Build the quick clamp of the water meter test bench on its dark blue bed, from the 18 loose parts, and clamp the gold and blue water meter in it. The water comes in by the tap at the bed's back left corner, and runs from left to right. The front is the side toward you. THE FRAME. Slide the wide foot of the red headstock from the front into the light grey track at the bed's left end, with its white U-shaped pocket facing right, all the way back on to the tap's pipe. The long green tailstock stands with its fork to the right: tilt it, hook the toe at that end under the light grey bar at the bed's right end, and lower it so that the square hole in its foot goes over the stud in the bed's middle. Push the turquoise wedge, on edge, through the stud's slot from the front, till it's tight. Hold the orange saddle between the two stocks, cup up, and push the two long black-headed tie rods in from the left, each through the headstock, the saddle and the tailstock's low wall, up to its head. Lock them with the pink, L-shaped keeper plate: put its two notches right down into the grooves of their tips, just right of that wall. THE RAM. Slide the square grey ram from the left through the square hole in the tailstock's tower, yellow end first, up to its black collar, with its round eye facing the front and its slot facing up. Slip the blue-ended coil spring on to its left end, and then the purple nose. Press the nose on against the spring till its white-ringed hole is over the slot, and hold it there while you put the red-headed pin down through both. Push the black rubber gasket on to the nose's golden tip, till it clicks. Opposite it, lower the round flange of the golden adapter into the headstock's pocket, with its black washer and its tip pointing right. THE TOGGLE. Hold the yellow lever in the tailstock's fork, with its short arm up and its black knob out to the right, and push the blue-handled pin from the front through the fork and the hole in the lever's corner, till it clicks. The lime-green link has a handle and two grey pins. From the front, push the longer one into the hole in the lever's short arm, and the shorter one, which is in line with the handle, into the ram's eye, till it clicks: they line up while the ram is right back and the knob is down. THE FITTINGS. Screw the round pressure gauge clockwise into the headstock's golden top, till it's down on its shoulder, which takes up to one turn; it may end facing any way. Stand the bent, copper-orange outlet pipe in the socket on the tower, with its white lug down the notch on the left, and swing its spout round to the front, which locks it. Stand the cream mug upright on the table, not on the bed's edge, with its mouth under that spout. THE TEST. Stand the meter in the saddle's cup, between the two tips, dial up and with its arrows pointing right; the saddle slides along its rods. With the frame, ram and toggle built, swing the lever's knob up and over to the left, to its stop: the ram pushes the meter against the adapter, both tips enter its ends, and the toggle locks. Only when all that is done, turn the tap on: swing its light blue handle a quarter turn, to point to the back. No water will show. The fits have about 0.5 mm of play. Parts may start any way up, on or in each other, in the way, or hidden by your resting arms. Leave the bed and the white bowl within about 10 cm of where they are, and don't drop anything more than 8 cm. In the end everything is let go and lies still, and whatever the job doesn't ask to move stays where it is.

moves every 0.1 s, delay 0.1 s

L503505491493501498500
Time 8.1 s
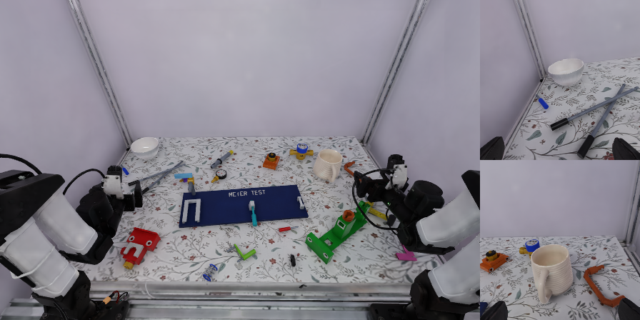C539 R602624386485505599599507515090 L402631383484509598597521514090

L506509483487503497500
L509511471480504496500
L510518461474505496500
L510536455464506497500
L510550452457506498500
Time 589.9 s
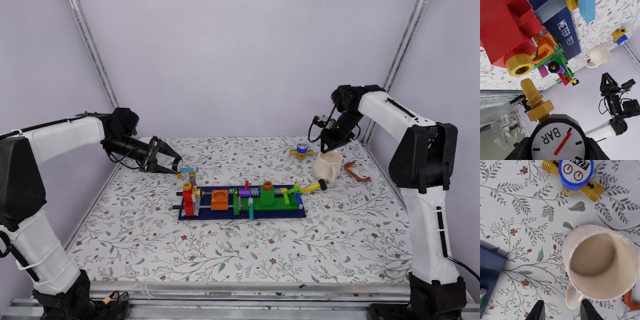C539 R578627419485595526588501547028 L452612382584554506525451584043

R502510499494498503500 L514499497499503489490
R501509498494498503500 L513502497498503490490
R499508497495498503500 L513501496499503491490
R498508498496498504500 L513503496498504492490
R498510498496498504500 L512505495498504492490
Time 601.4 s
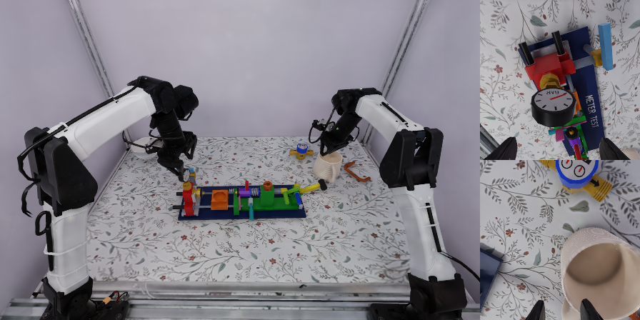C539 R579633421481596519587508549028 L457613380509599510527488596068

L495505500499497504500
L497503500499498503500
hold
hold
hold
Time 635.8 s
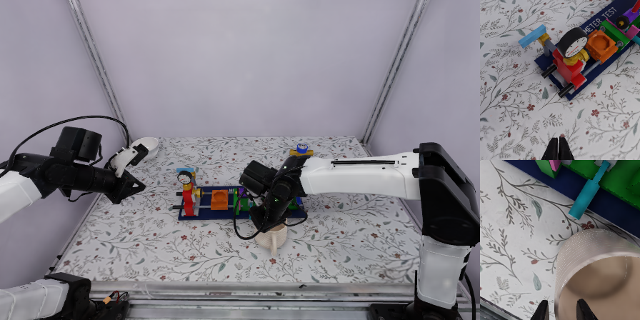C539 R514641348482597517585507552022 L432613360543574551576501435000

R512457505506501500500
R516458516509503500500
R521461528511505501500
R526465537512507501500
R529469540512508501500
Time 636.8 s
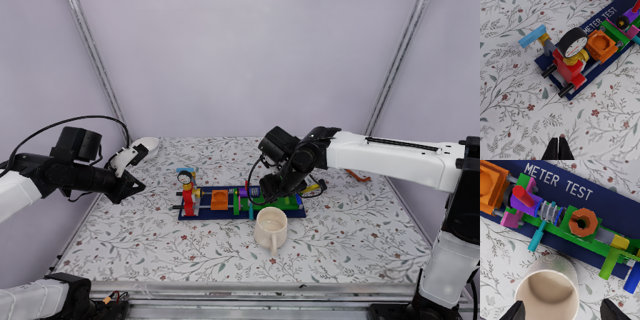C539 R525624365481591536590502543062 L432613360543574551576501435000

R519485531511506502500
R519488531511506501500
R523491537512507501500
R520492530510506500500
R519493531510507501500
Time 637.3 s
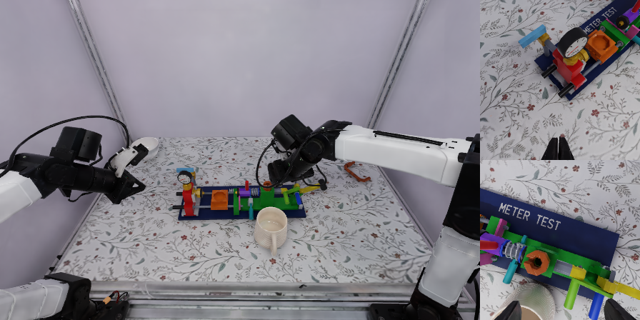C539 R532622379483586548594499534067 L432613360543574551576501435000

R518494531511506501500
R521496538512508501500
R518497530510507500500
R518497533510507501500
R516502534510506501500
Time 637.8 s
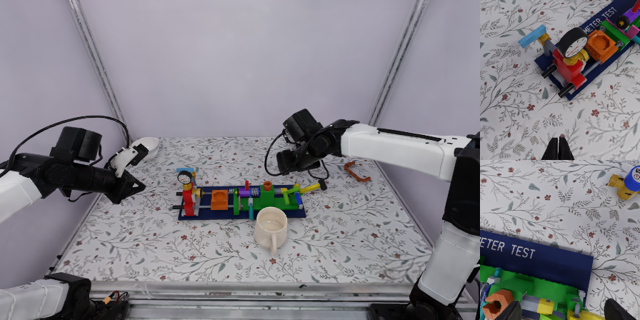C539 R539620391486580559597498526067 L432613360543574551576501435000

R520507539511508500500
R517509532508507499500
R516512533508507499500
R515513534508506500500
R519515540510508500500
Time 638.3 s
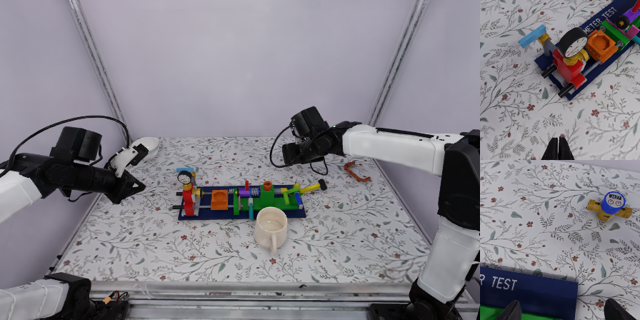C539 R545620403489573568598498518067 L432613360543574551576501435000

R516513532507507500500
R515514532508507500500
R514513534509507500500
R518515540510508500500
R516515531507507500500
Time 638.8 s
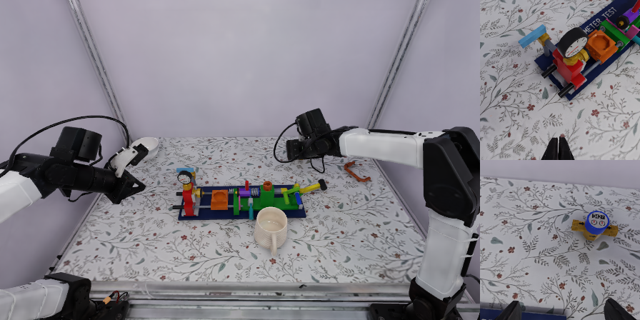C539 R551624415494565575599498510067 L432613360543574551576501435000

R516515532508507500500
R514511534510506501500
R516512541511507501500
R514512532508506501500
R513511533509506501500
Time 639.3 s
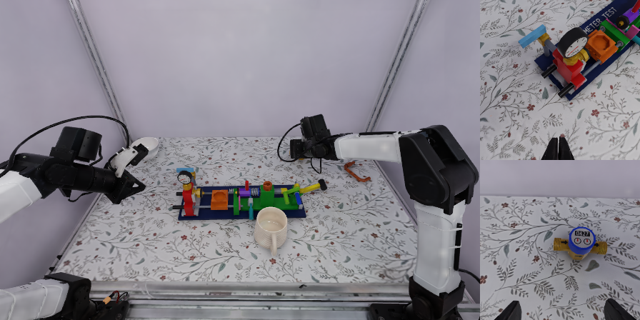C539 R559632427500560580600498502067 L432613360543574551576501435000

R509503534511506502500
R508500537512505502500
R507500531510505502500
R507502525507504501500
R505500521506504501500
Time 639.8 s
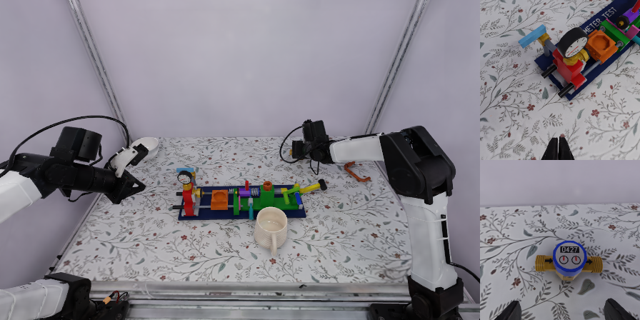C539 R563638436504555584600498496067 L432613360543574551576501435000

R503499520506503501500
R503501518505503501500
R504502514504503500500
R503502513503502500500
R502501513503502500500
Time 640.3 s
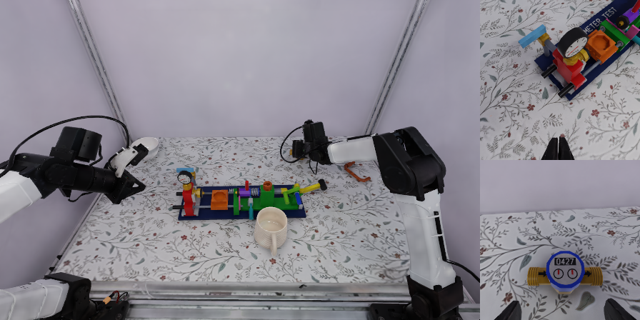C539 R565640441506552585600499494067 L432613360543574551576501435000

R502501513503502500500
R502503513503502500500
R502503511503502500500
R501501509503502500500
R501498508503502500500
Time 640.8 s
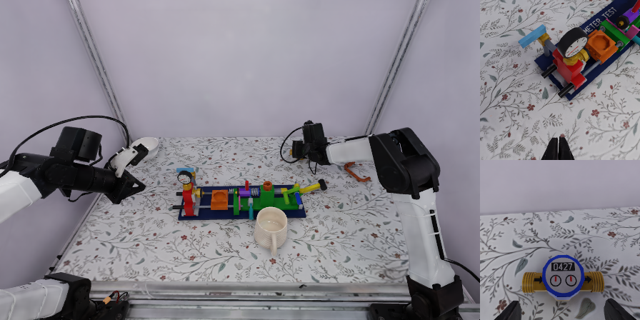C539 R565642443507552585600499493067 L432613360543574551576501435000

R500495507503501500500
R500495507503501500500
R500496507
R500497506
R501499503
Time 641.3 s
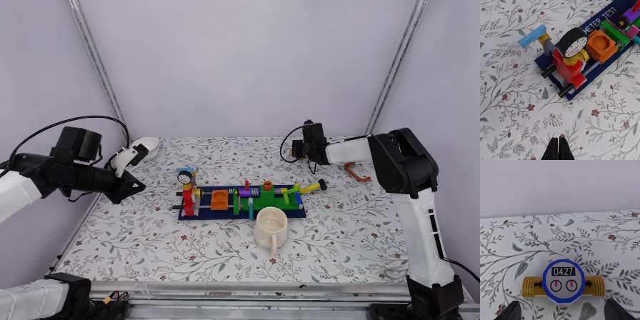C539 R565641444507550586600499493067 L432613360543574551576501435000

hold
hold
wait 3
R500506504
R500511509
R501515513
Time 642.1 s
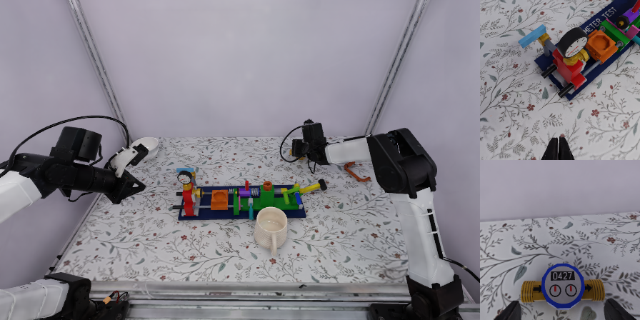C539 R566642445508549587600499492067 L432613360543574551576501435000

R501516513499499500500
R501512511
R499505507
R497503506
R495503505
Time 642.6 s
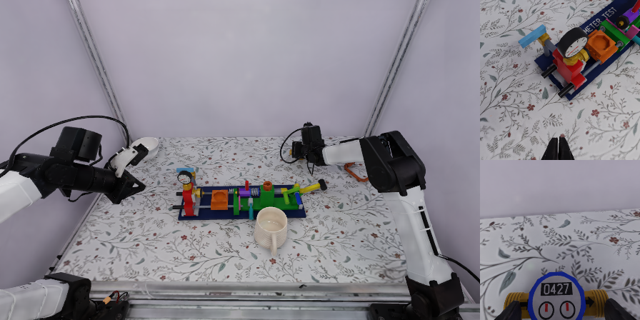C539 R567647450509550586600498490067 L432613360543574551576501435000

R495504506
R496507506
R496508506
R496506505
R496504503
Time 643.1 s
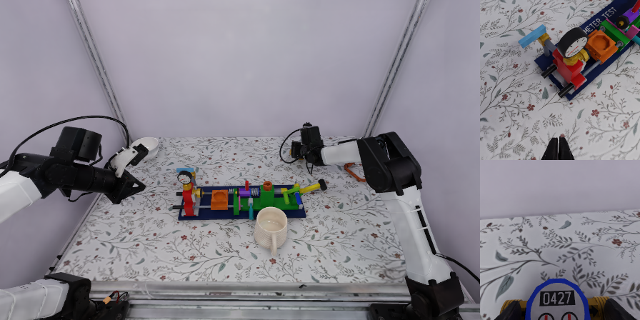C539 R567649452510549586599498490067 L432613360543574551576501435000

R495501502
R495499501
R495499501
R495500501
R496500501
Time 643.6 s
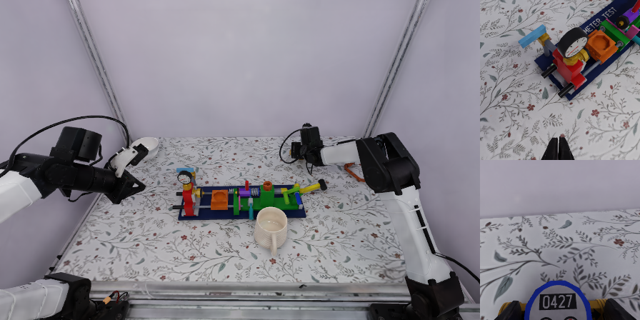C539 R567650452509550586600498491067 L432613360543574551576501435000

R497500501
hold
hold
hold
hold
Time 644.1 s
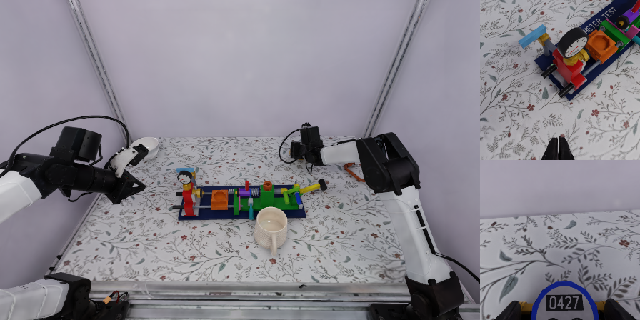C539 R566650452507550586600499493067 L432613360543574551576501435000

R500500500500500500460
R500499500500500500460
R500499500500500500460
R500499499500500500460
R500499499500500500460
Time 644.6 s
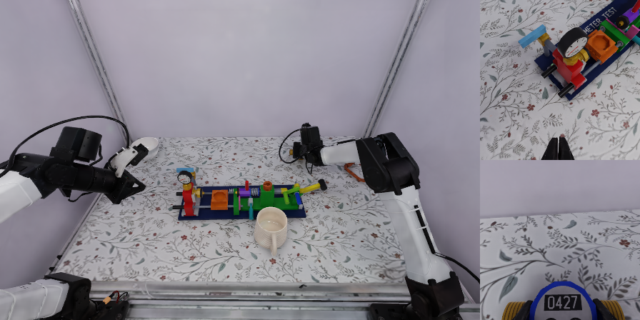C539 R566650452507550586600499493045 L432613360543574551576501435000

R500499499500500500460
R494488496499501500490
R488477492497503501490
R476470488497503501490
R468464485497503501490
R457457482499502502490
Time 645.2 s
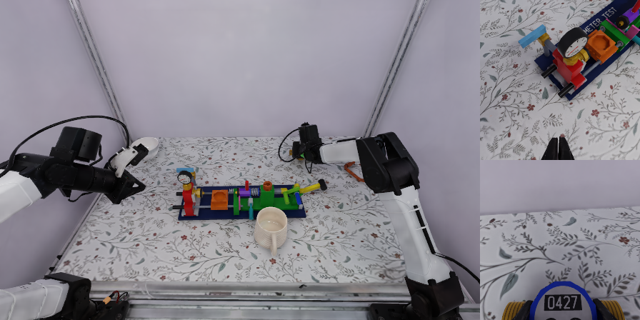C539 R565650451508553584600498492045 L432613360543574551576501435000

R464456486501502503490
R466452486503503504490
R470448487504504504490
R468444486505505504490
R475444489506505504490
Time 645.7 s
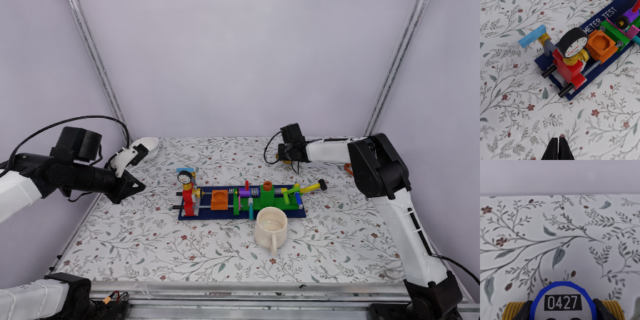C539 R549648445506560580600496496045 L432613360543574551576501435000

R470444486507505504490
R467446482506505504490
R465445480506505504490
R472447484507505504490
R472450481507505504490
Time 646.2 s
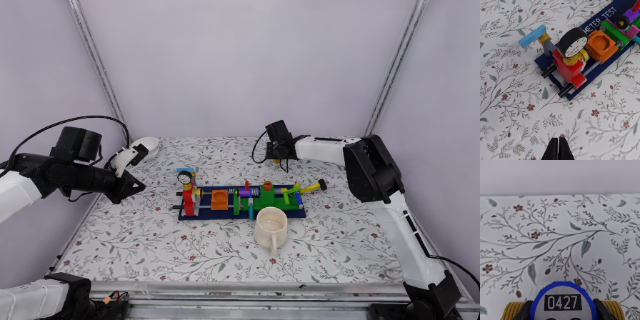C539 R536642439505560580600497496045 L432613360543574551576501435000

R474454479506505503490
R470453475506505503490
R478453482507506503490
R475455478507505503490
R475458475506505503490
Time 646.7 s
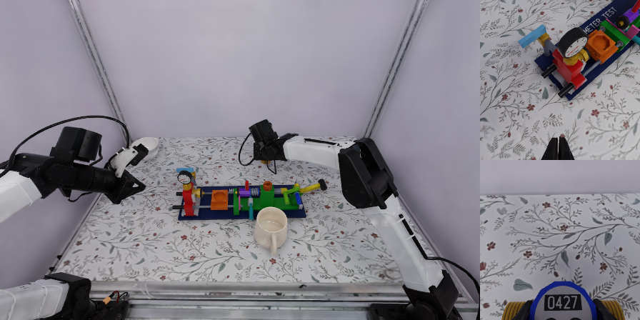C539 R523637432504560580600497497045 L432613360543574551576501435000

R473460472505505502490
R480462477505506503490
R478464475506505502490
R479471472505505501490
R478474467504505500490
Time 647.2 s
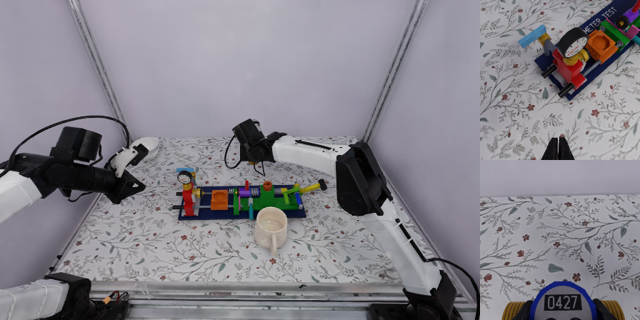C539 R511631423502559581600499498045 L432613360543574551576501435000

R484475475505506501490
R482476472505505501490
R482481470505505500490
R480482466505505499490
R487483474505506499490
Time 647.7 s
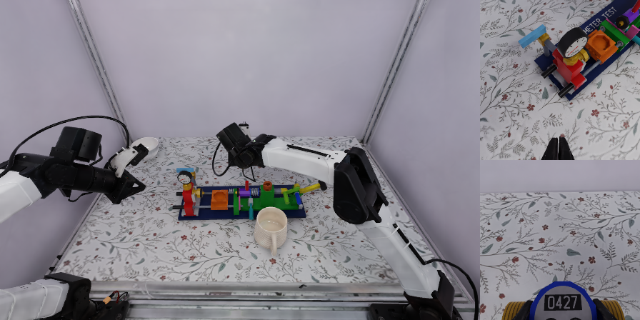C539 R501626413501557582600499499045 L432613360543574551576501435000

R484485470505505500490
R485487468505505500490
R483487464506505500490
R489487473506505500490
R487487470507504500490
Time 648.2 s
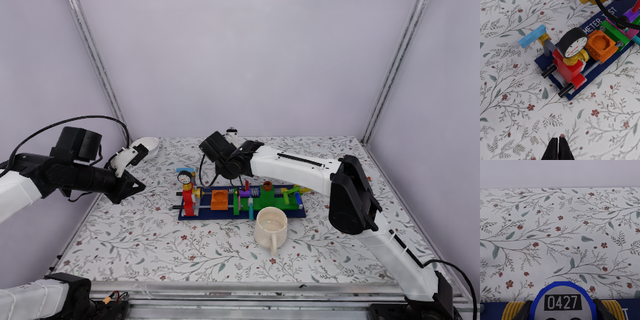C539 R492624401499556583600500501045 L432613360543574551576501435000

R487488470507504501490
R486489469507504501490
R492490476506505501490
R493493478506504500490
R497495482506504500490
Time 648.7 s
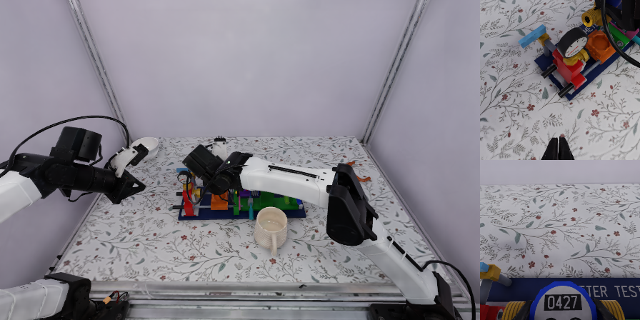C539 R483624389496554584600501504045 L432613360543574551576501435000

R499496485506504500490
R501497487506505500490
R504498491505505500490
R505499492505505499490
R506502494505504498490
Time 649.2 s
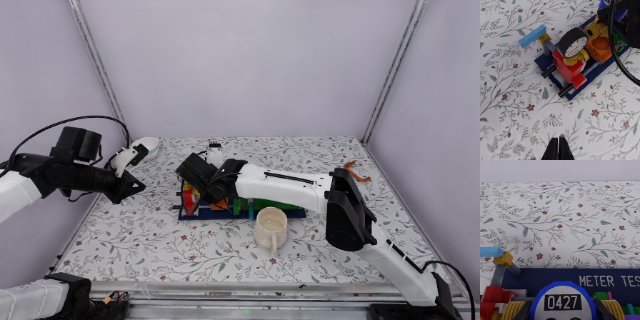C539 R480624385495553585600502505045 L432613360543574551576501435000

R507503495504504498490
R507504495504504498490
R506501494505504498490
R505498494505504499490
R505496495505504499490
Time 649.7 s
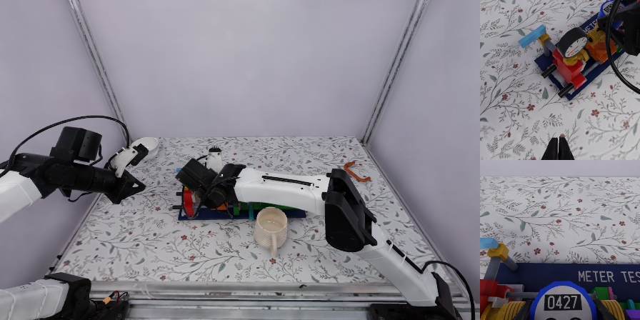C539 R480628384496553585600500505045 L432613360543574551576501435000

R505494496505504500490
R506493498505505500490
R507493498505505500490
R507493498505505499490
R507494498504504499490
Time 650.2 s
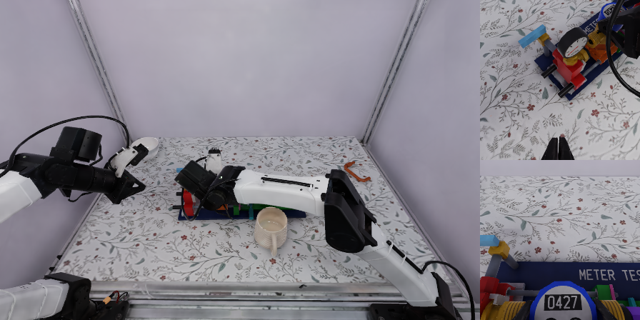C539 R480628383496552585600500504045 L432613360543574551576501435000

R505495498503503499490
R505496499
R503494500
R503495501
R502496500
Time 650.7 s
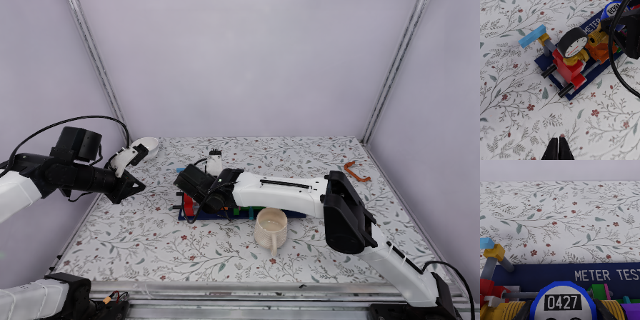C539 R481628383499550587600499501045 L432613360543574551576501435000

R501496500
R501496500
R501496500
R500496500
R500496500
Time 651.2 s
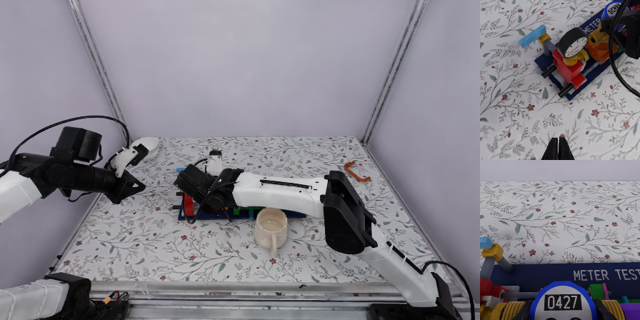C539 R482628382500550587600498501045 L432613360543574551576501435000

R499496500
R499496500
R499496500
R498497500501499502490
R496499500503499503490
R496502500503499503490
R496502501503500503490
R496499501503500502490
R496498501503500502490
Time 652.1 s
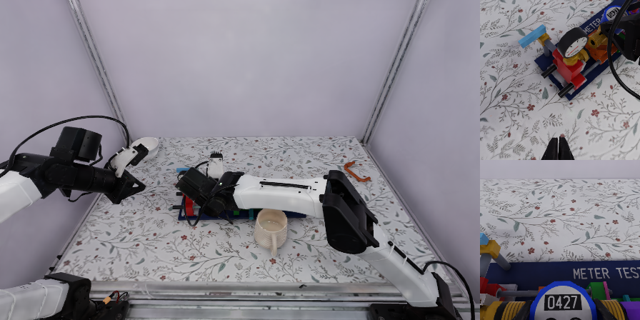C539 R482630382499549587600499501045 L432613360543574551576501435000

R497499501
hold
hold
R498498500
R499498500
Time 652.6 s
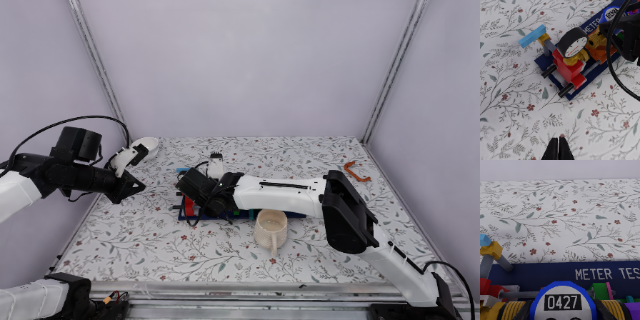C539 R482630383499549587600501501045 L432613360543574551576501435000

R499498500
hold
R499497500
R499497500
hold
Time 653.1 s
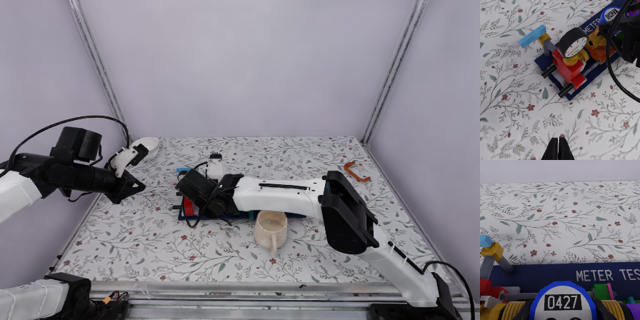C539 R481630383499547588600500501045 L432613360543574551576501435000

hold
hold
R500498500
R500497499
R500497499
R500498499
R500498499
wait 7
R500502500
R500504500
R500505501
R501508502
R501509501
R501511501
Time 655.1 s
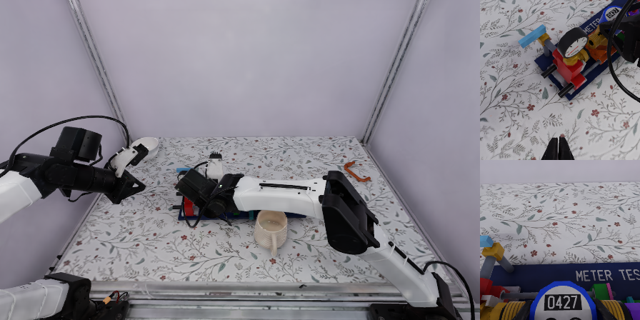C539 R481630382499547588600500501045 L432613360543574551576501435000

R500511501
R500511502
R500510502
R500511501
R500509501
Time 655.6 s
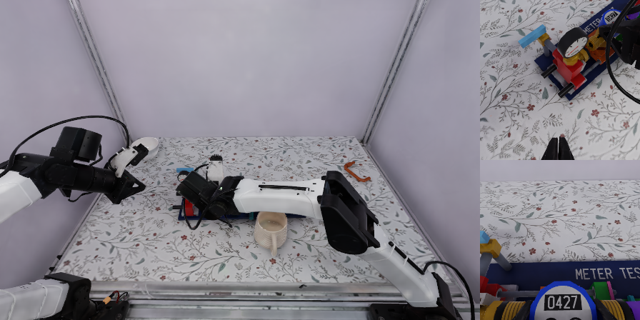C539 R482632382499547588600500501045 L432613360543574551576501435000

R500508502
R500507502
R500507501
R500506501
R500506501
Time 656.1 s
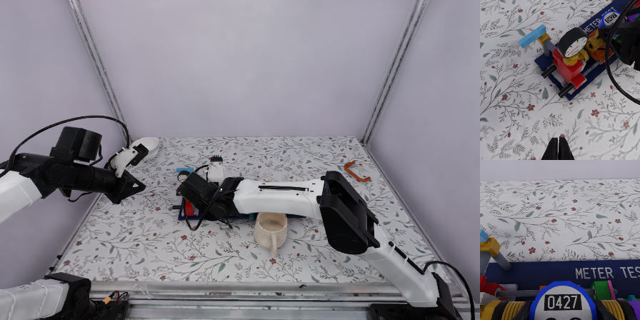C539 R482633382499547588600500501045 L432613360543574551576501435000

R500505501
R500504501
R500503501
R501503501
R501503500
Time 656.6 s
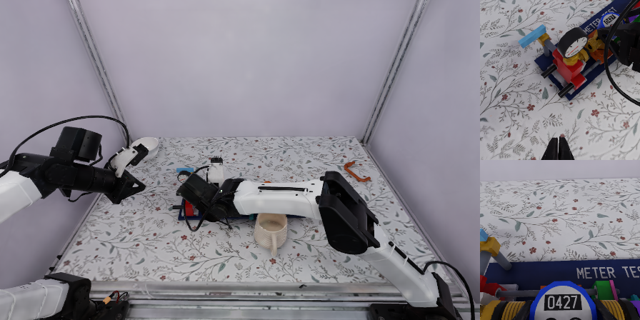C539 R481634382498547588600501501045 L432613360543574551576501435000

R500502500
R500502500
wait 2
R500503500
R500505501
R500506501
R499507501
R499508500
R499510500
R499511500
R500513500499500499490
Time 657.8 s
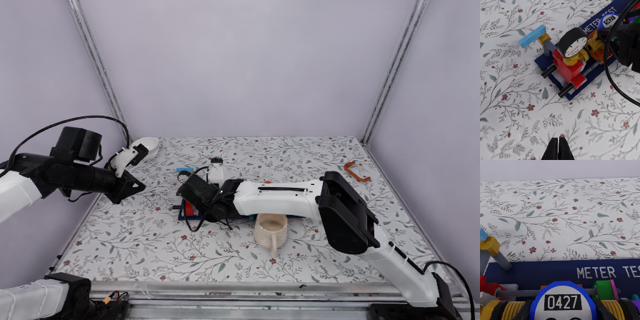C539 R481634382498547588600501501045 L432613360543574551576501435000

R500512500
R500511500
R500511500
R500511500
R500511500
R500511500
R500511500
R500510500
R500510500
R500510500
R499510500
R499509500
R500507500
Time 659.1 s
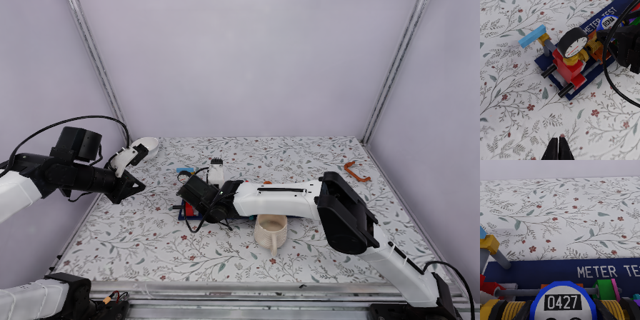C539 R481635382498547588600501501045 L432613360543574551576501435000

R500502500
R500502500
R500502500
R500502499
R500502500
hold
R500502499
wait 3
R500500499
R500497499501499500490
R500498499501500500518
R500498499500500500518
R500498500499499501517
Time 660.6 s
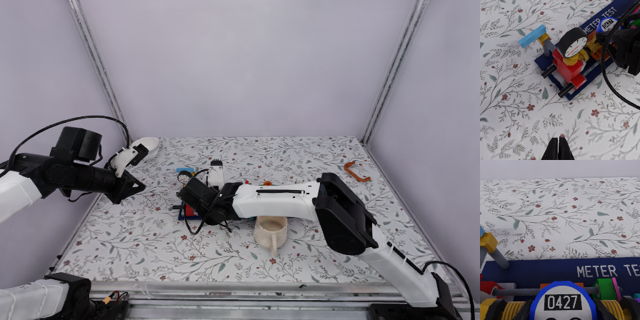C539 R481636382499546589600501501053 L432613360543574551576501435000

R500497500
R501497500
R501495500
R501495500
R502493492500501500500
R504490484
R504486476
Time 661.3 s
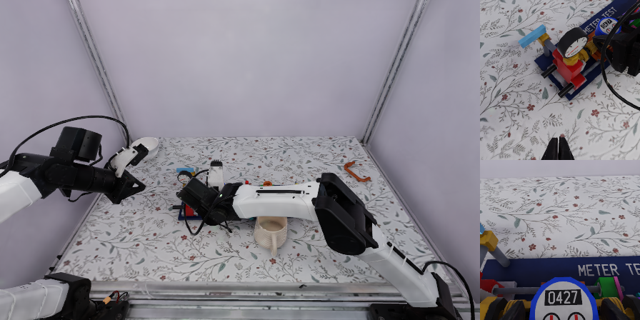C539 R481637382498546589600501501061 L432613360543574551576501435000

R506482470
R504479466500500498500
R503475468500499497500
R506459478500499498500
R509445487500499499500
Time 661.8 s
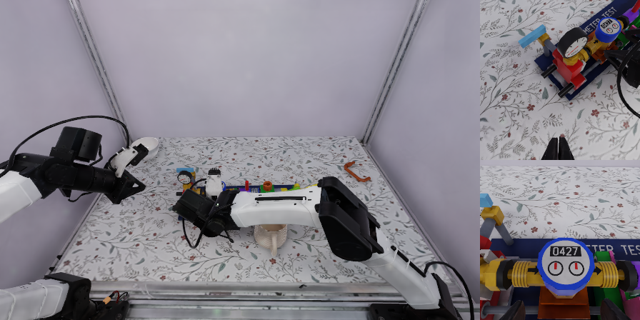C539 R481638372498550587600498504061 L432613360543574551576501435000

R521428497499498502500
R530414505498498505500
R526426506499498505475
R534442510498498502475
R536466509496496497483
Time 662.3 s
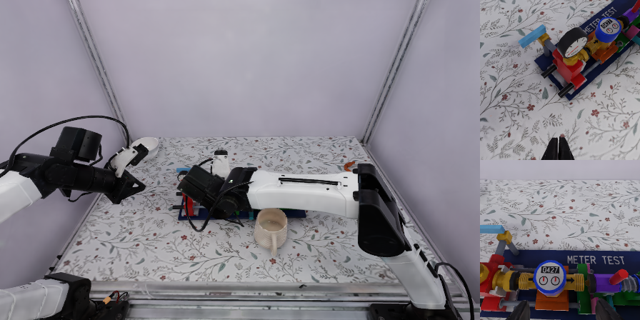C539 R487617372494551586600503505045 L432613360543574551576501435000

R541482508494494493500
R530483506495495495500
R531477508496494498500
R532474508496494499500
R540478509495493498500
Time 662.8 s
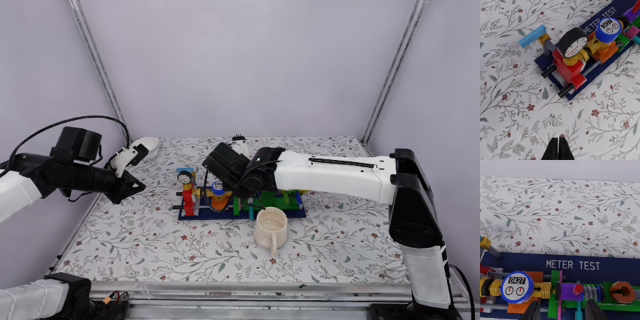C539 R500613375494558581600498509036 L432613360543574551576501435000

R530477510497495500500
R530480510497494500500
R530484510496493500500
R537490511495492498500
R529486510497493499500
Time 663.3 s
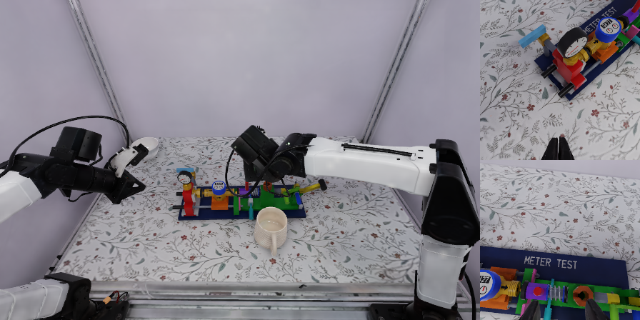C539 R515611380493565575599496513036 L432613360543574551576501435000

R528485511497493500500
R527487510497492501500
R534492511495491500500
R528491510497493500500
R527490511498493500500
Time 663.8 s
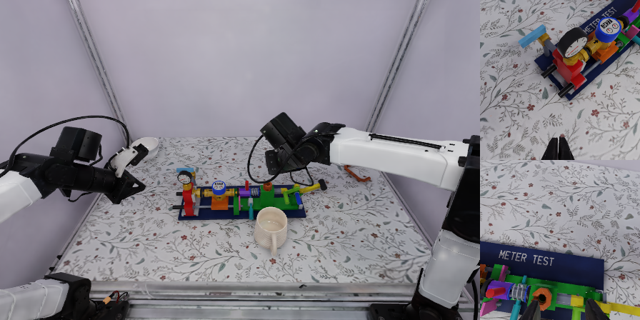C539 R530612385492572569598495517036 L432613360543574551576501435000

R526492510497491500500
R532497511496491499500
R526494510498493500500
R527494510498492500500
R526496509497491500500
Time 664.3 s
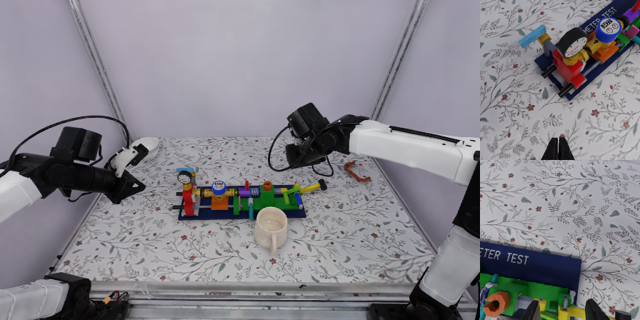C539 R543614390490577563598495521036 L432613360543574551576501435000

R532498511496490499500
R527496510497493499500
R526499508497492499500
R525502506496490499500
R531505509495490499500
